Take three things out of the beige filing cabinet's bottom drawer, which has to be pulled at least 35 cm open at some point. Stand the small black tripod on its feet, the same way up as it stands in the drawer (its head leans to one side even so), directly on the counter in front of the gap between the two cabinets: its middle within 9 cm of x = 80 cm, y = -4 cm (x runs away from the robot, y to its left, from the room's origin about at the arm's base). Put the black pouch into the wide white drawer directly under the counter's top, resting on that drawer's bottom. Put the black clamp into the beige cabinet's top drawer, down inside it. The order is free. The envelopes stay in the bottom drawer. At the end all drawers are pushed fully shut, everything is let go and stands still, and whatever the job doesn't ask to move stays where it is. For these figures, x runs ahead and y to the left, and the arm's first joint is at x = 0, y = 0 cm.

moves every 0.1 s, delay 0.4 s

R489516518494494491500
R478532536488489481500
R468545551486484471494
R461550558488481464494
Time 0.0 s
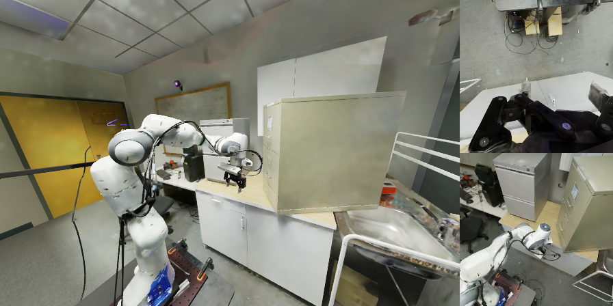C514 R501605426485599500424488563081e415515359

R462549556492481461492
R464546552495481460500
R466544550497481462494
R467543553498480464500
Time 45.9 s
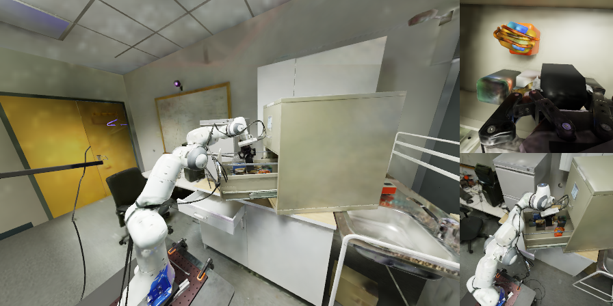C514 R534579492522597494403522489052e446541406

R438425489490497480490
R435430487491498483490
R433434486492498485490
R429445485493498488490
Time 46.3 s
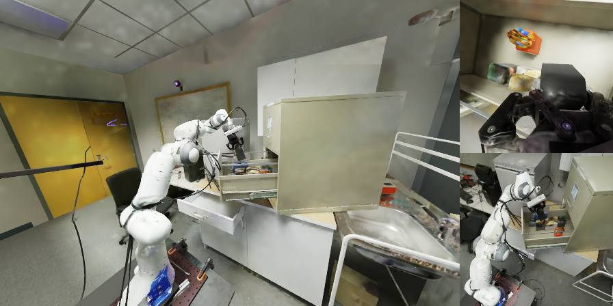C514 R515558494541590484410536475052e434535408

R425453487494498490490
R423473489494497492490
R422490490493497493490
R428512492492496493490
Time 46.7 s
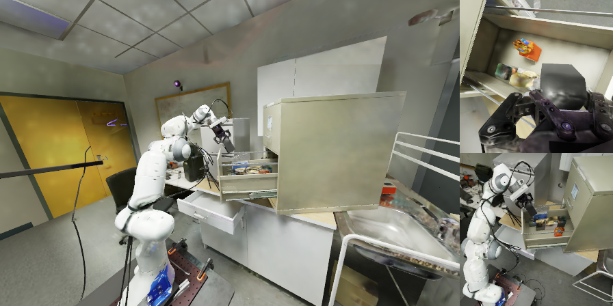C514 R494542493553581477417545465052e423531407

R434527493491496493490
R444541495491496493490
R451549495490496493490
R461556498489495493490
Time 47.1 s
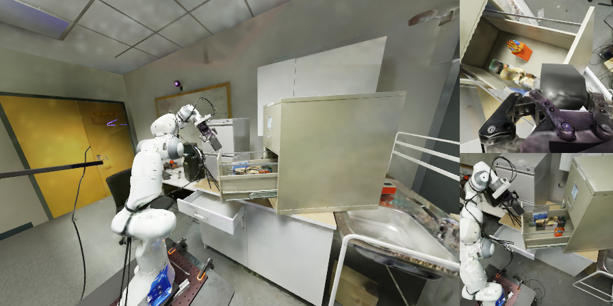C514 R468539493558577474422544456052e414528405

R467560501489494494490
R478565507489493495490
R486570513488492497490
R499573517487492498490
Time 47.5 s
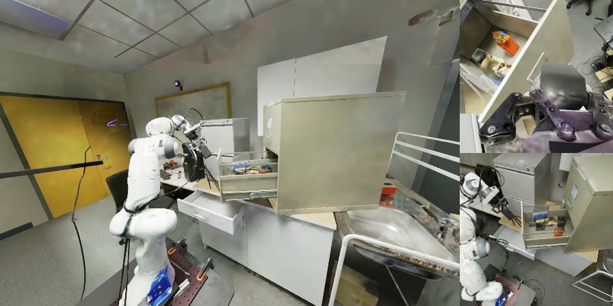C514 R448555493562572468426540446052e408527403

R508574521487491499490
R518573523487491500490
R525571524486490501490
R530569524487490500490
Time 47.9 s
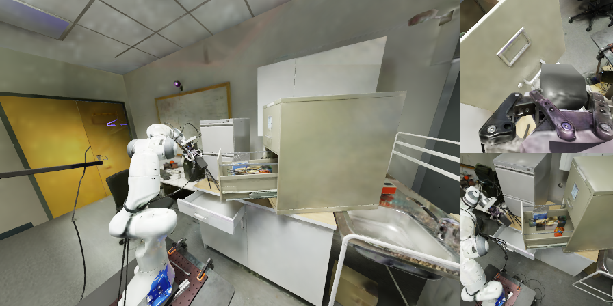C514 R439579494566564462432531434052e406529406

R532569524488489500490
R529570523490489499490
R527571522491489498490
R524571521493490497490
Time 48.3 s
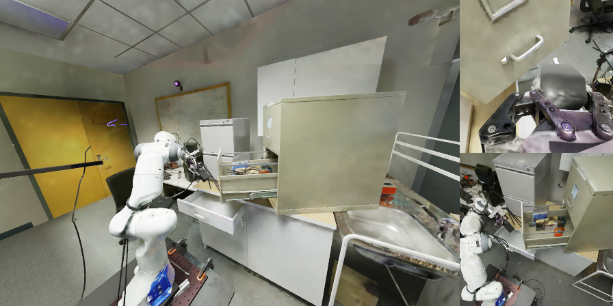C514 R441606497568559457437518424052e407535415

R522572521494490496490e496540529
R519571520495490496490e494542529
R517569520496490495490
R514561521497491494490
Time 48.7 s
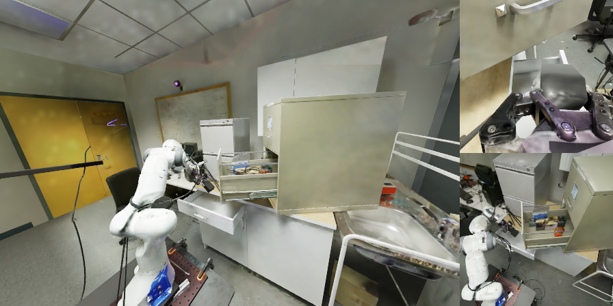C514 R448632500571555456445506417051e409545424

R511554521499492494490
R510544523501493493490
R509538525502494493490
R508532526503496494490
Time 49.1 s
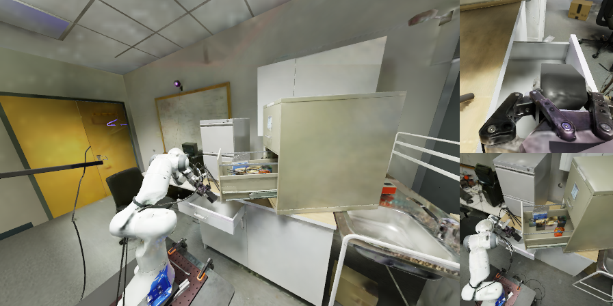C514 R451659500575551458452499412051e409556431

R508528526504497494490
R508525526505498494490
R508522526505498494490
R508511526505498494490
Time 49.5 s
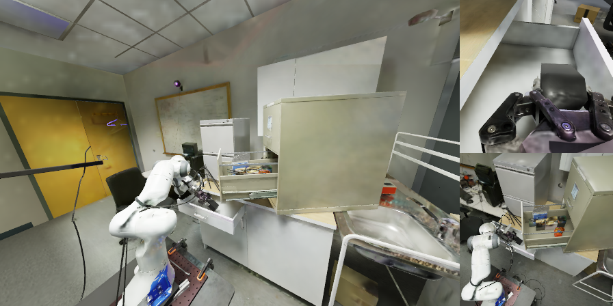C514 R452677499578548460457495410051e408566437

R507502525505498495490
R506497524505498496490
R506496523505499496490
R506496522505499496528
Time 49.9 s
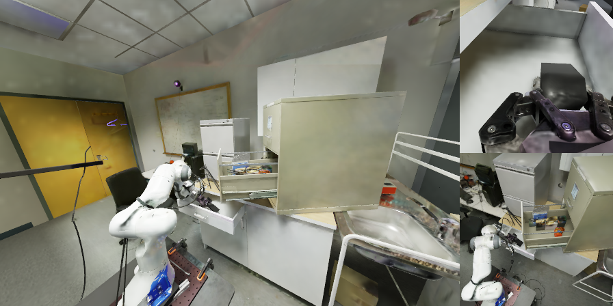C514 R452687499579547461458494409051e408574439

R506495522505499496528
R505495520504499497527
R504494516504499497520
R502493511503499498511
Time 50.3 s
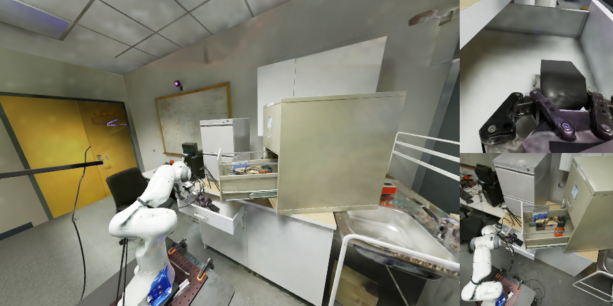C514 R453688500580546461458495409051e407576440

R501494505
R500496501
R500497498
R500498497
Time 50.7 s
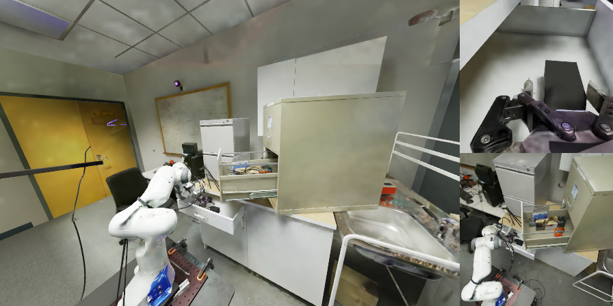C514 R454689505581545463459499409077e407579441

R500498497
R500498497
R500498497
R500498497
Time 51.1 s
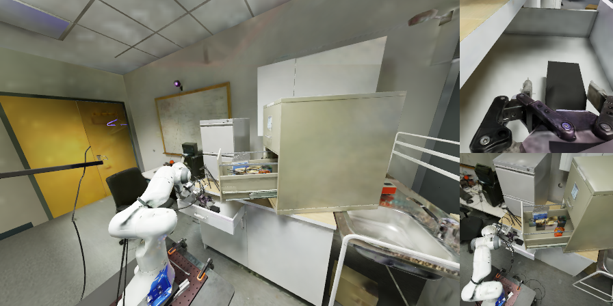C514 R454688506582545464460501408078e406579441

R500498497
R500498497
R500498497
R500498498
R500498498
R500498499
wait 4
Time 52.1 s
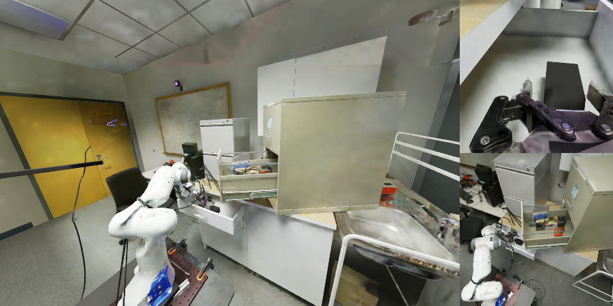C514 R454688505582545464460500408078e406579441

hold
R493485504
R485470507
R473450510503497496500
R463437511506494493500
R451433501511487488484
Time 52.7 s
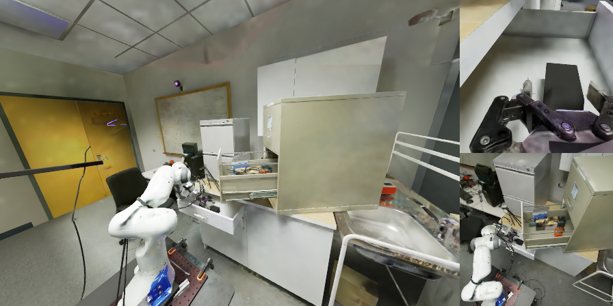C514 R454687505582545464460501408078e406578440

R442434490515480484484
R436447472519474483475
R433458458521470483485
R434481447524468489477
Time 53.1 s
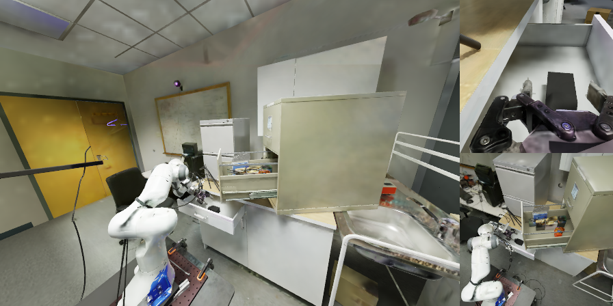C514 R448674509585543469463507407077e402571438

R436500442526466495482
R443524445527467504479
R449540450526467510488
R462556464526469517477
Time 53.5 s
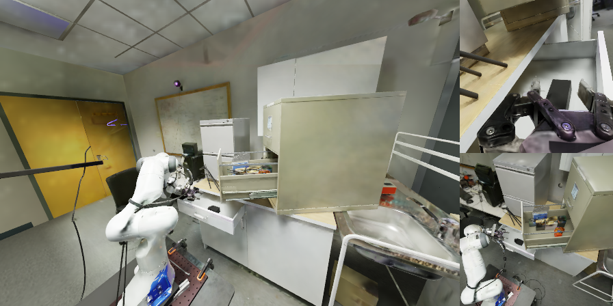C514 R428658505596529498489529405052e391555429

R472565476527470521486
R483565490524473523477
R490564499522475524484
R497554509517479522485
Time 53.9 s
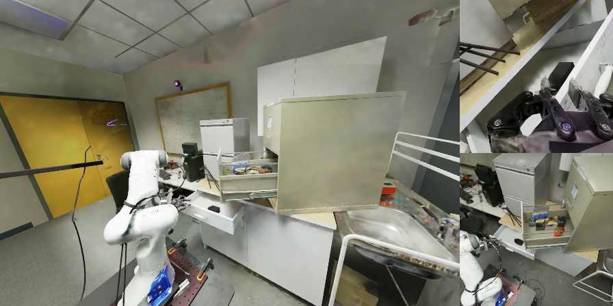C514 R409665490590523538520555419028e383545419

R501545515513482520491
R504531519507487516500
R506521522504491512500
R508513523501496508500
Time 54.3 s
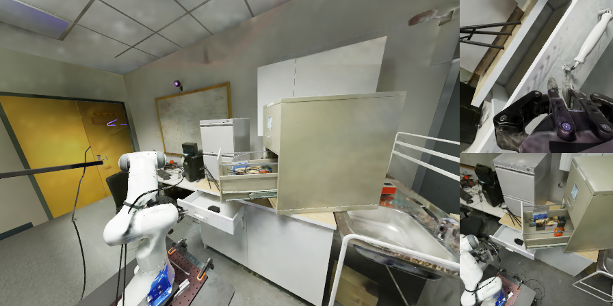C514 R403681485568527569526578443006e381547420

R509509523500499504500
R509507525
R509507528
R513507536
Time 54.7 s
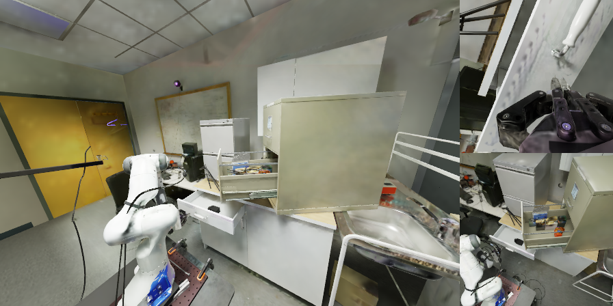C514 R404689489552529580521587455000e381551423

R518508542
R528509556
R537508571
R546508587
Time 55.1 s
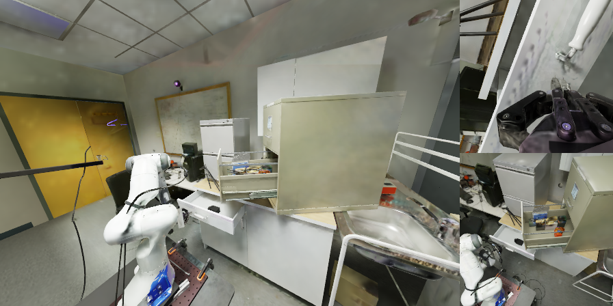C514 R407689494551530581519588456000e384551424

R552508596
R554508599
R554508599500500497500
R548508589500500496500
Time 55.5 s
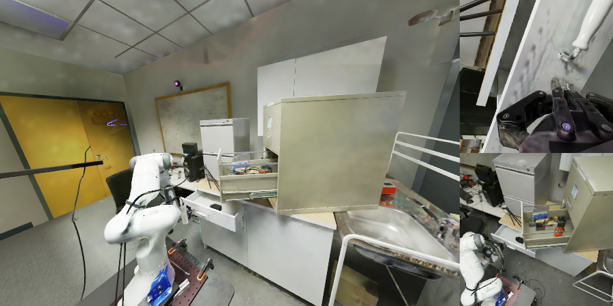C514 R412690503550531581517588455000e388552426

R542508579500500496500
R533509563500500496500
R526509551500499497500
R521509542500499497500
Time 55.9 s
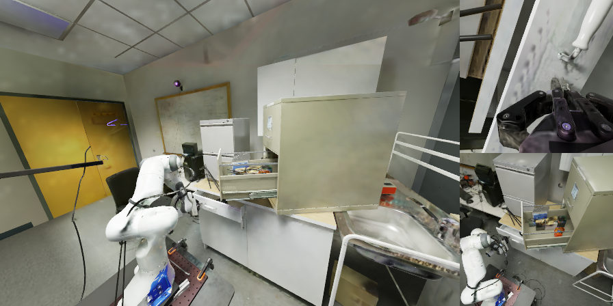C514 R425689526550532580516588455000e397557431

R518509536499499497500
R516509533499499497500
R515509532499499497500
R512509527
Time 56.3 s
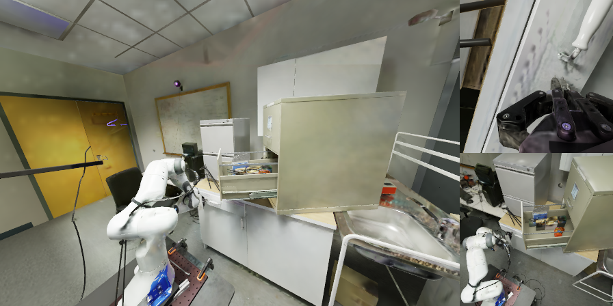C514 R433689540551531580517588455000e402563435

R510509523
R505509514
R502508508
R501507507
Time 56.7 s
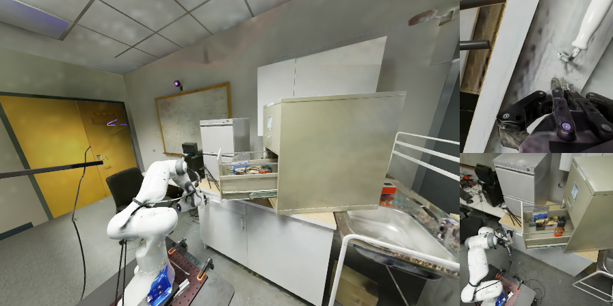C514 R436689545551531580517588456000e403566436

R501507507
R501507507
R501507507
R501507507
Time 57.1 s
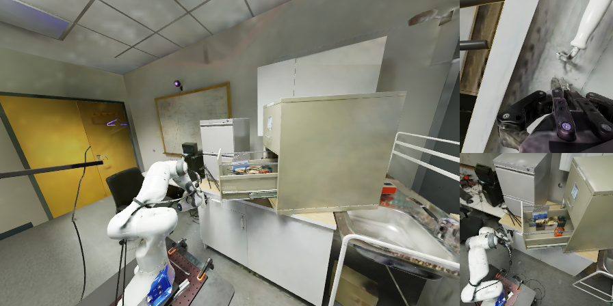C514 R437690546551531580517588456000e404567437

R501506508
R502505507
R502503507
R502501507
R502500507
R500500500
hold
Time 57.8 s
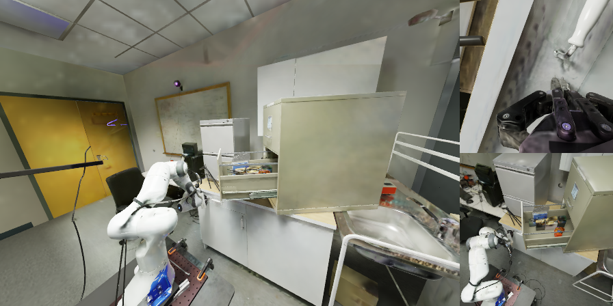C514 R437692546551531580519587455000e404568437

hold
hold
R492499484501501501500
R483498469502503502500
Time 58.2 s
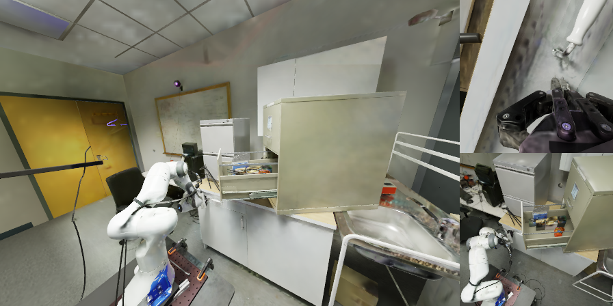C514 R437692546551531580519587454000e403569437

R478489456513513512500
R475478447523524522500
R480456448531533532514
R486439452535536537500
R496420459537537541505
R504410462537537543500
R511403464537537544500
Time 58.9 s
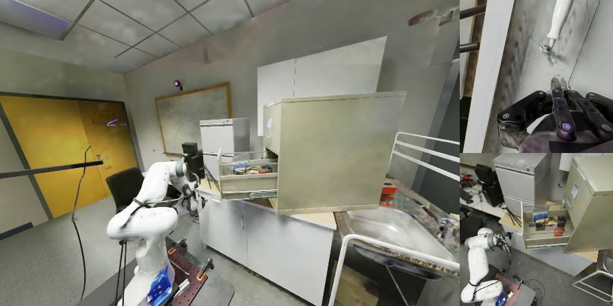C514 R432692539557526578504594466001e401567436

R515400464536537545500
R516401464535536544505
R514404464534535543505
R514406464533534541507
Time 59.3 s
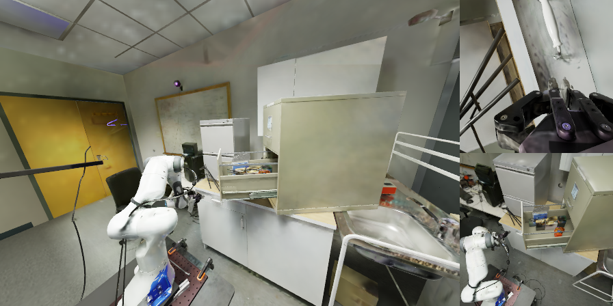C514 R429673533573525564461592509007e401555430

R512409464532534539500
R513411464531534537506
R513414463531535535500
R514416464530535532500
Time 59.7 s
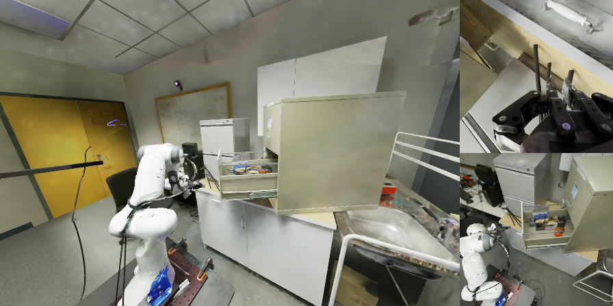C514 R434644529580537546441557557012e407536416

R514417465529536530500
R515418468528536527505
R518419468527536525505
R523421469526536522507
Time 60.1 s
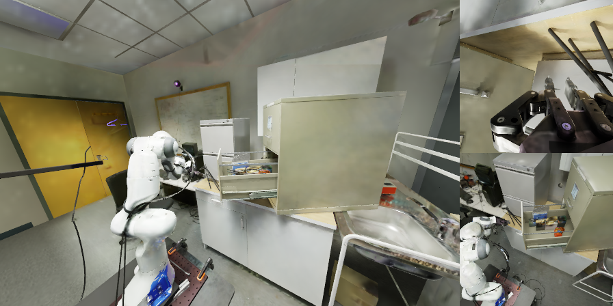C514 R441616524579552533454513588018e409524398

R526423470524535520500
R530425472522533517505
R533428474520532514500
R539433477518529511500
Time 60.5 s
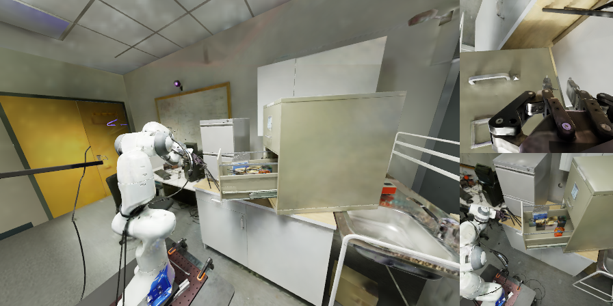C514 R447589517573564524489477597024e409519385

R544437480516528509500
R552444482514526507505
R557450485513525506505
R563459488514524504507
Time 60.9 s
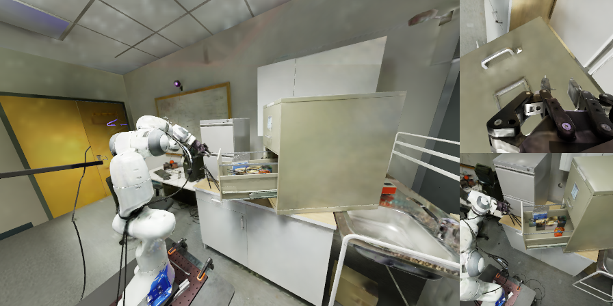C514 R459564511571569516523456587029e410517379

R568467490515524503500
R572474491516524501505
R575477490517523500500
R578480489519522498505
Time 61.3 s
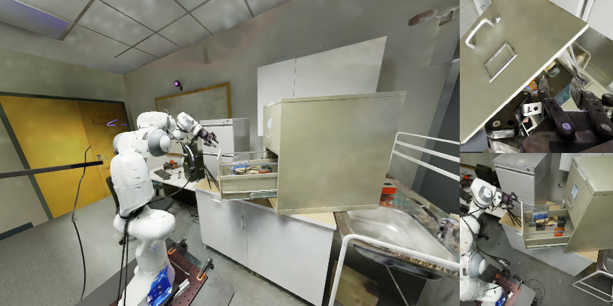C514 R478543504573568509544444570034e412517380

R580480490520520497500
R582482491521517496505
R583484491521515496500
R583487491520513496500
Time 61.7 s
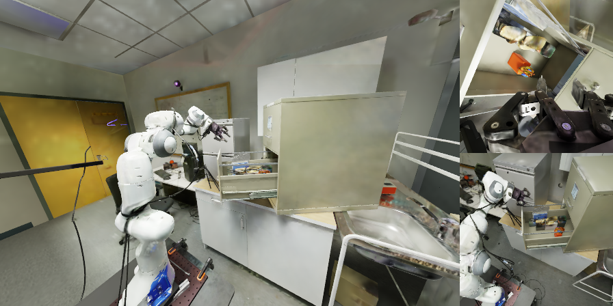C514 R502533499574567503558434547040e417519385

R583490491519511497500
R583493492517508499500
R583495494516506501500
R557498500512503502500
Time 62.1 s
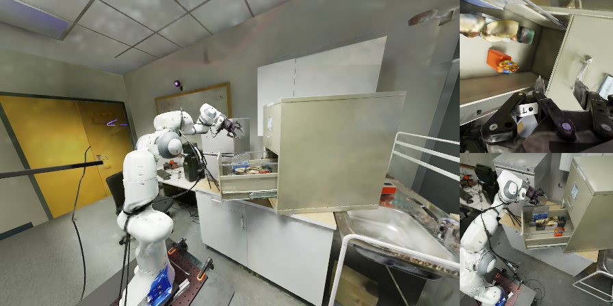C514 R529527493579562501560423523045e424522389

R531500507507501502500
R508501513504499502500
R496500515503498503500
R493501511503498503500
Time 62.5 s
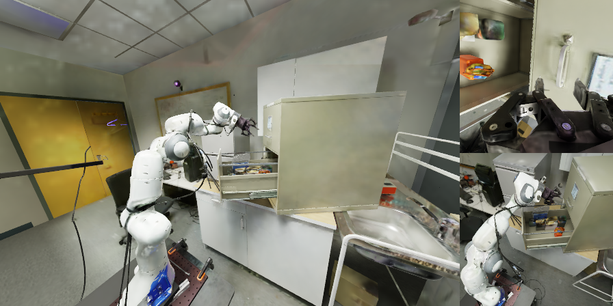C514 R555524487581558502558419505045e432526393

R493502508502498503500
R494503505501498503500
R496503503
R498503501
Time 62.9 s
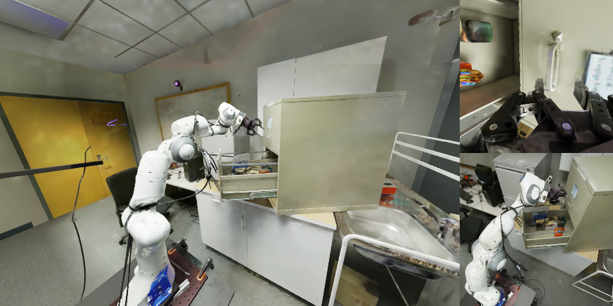C514 R561523487582557503557418501045e437529397

R499502499
R499502499
hold
hold
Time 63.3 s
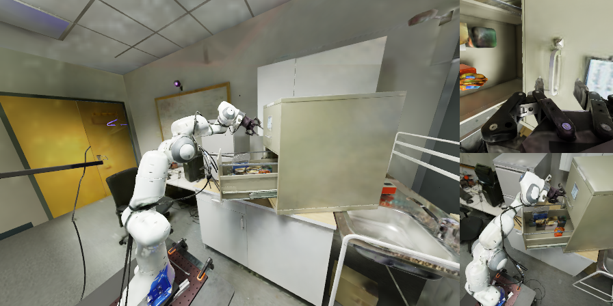C514 R560523489581559506559419501045e437529397

hold
hold
R510508501
R520517502
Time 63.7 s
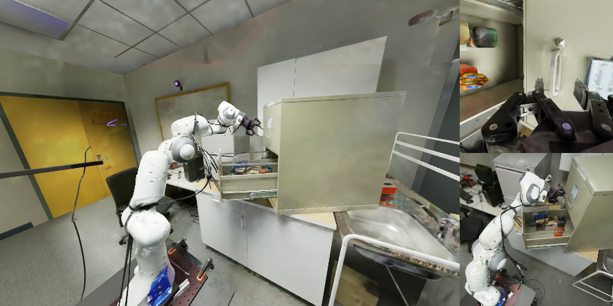C514 R560524489580560505560420501045e437530397

R527522503
R532522504
R532518504
R530513504
R522506504
R515500504
R509496504
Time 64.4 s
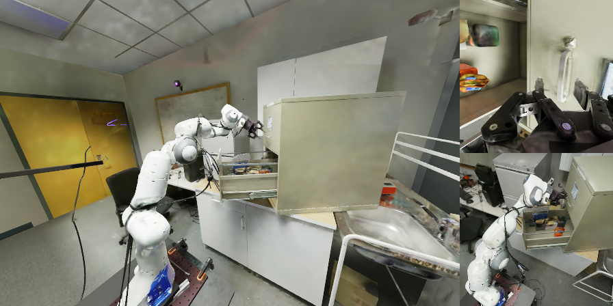C514 R565531489579561504561421502045e440532399

R506495503
R505495502
R505497502
R506498501501500499460
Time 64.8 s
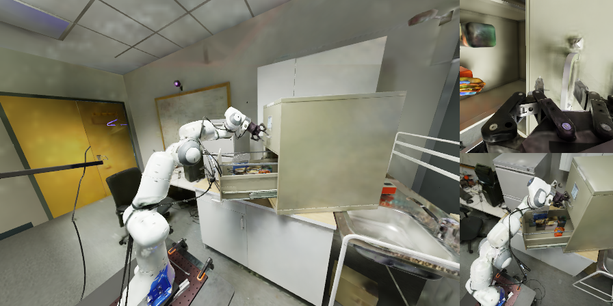C514 R570534490579561504561421502045e443534401

R505500501501500499460
R504501501500500499460
R503501501500500500467
R502501500500500500477
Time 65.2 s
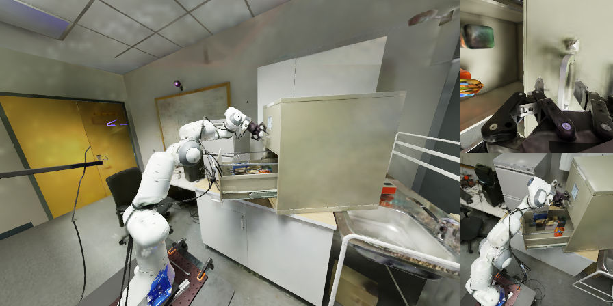C514 R570533490580560505560420502044e443535401

R501500500500500500486
R487501499500500500487
R474501499500500500487
R450501499500500500487
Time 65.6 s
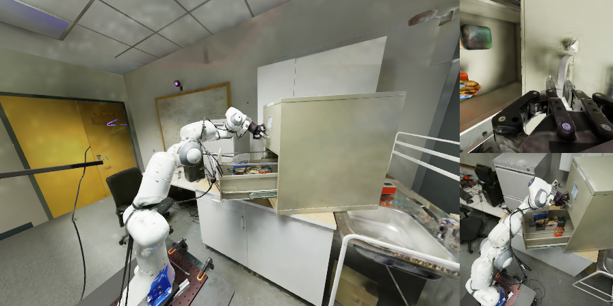C514 R572534490580560505560420501013e444535401

R426501498
R407501498
R395501498
R398501498
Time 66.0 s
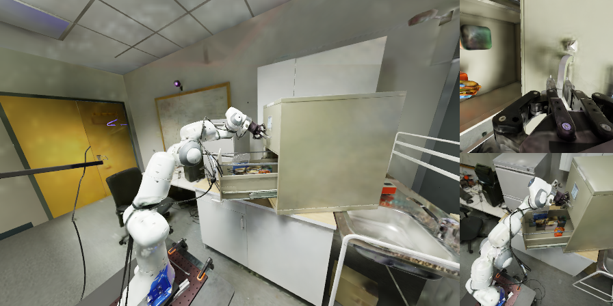C514 R572533490580559505559419501013e443534401

R405501498501499502490
R426501499
R445501499
R472501500
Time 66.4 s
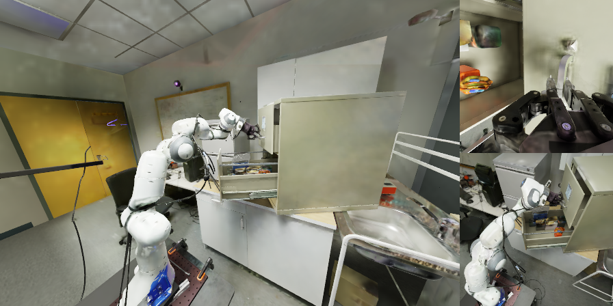C514 R558533490581558503558419501013e435528395

R492501500
R495501500
R495501500
R495501500
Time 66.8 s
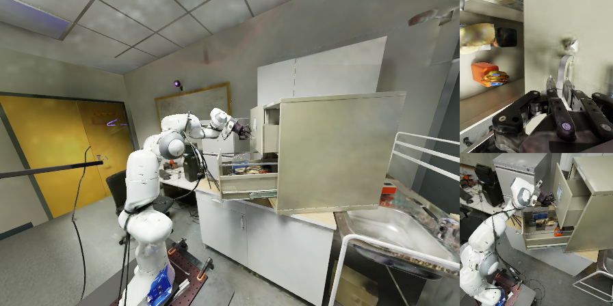C514 R544533490580560503560420501013e427522389

R495501500
R495501500
R495501500
R495501500
R495501500
R495501500
R495501500
R495501500
R495501500
R495501500
R496500500501499500519
R497500500501499500519
R482490499501499500519
R468480497500499501511
R456479495492491509505
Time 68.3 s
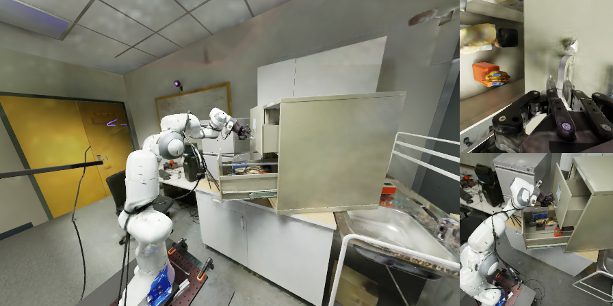C514 R544533490580560503560420502013e427522389

R447482492484484517500
R444500492481473523505
R445516494481465526500
R446537497484459525507
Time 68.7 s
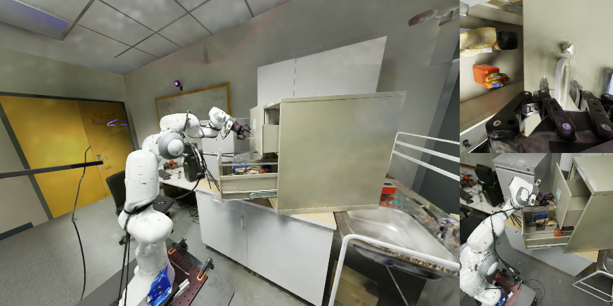C514 R541531491580560505560420502032e426522388

R447550497486456524500
R447564500488454523506
R445573502489453523500
R446579507490453523506
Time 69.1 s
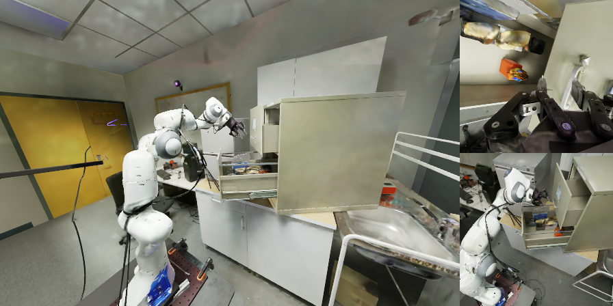C514 R526530492562577515571437532038e425521386

R447582510491452523500
R451583516491453523507
R456583521491453523500
R460583528496453523506
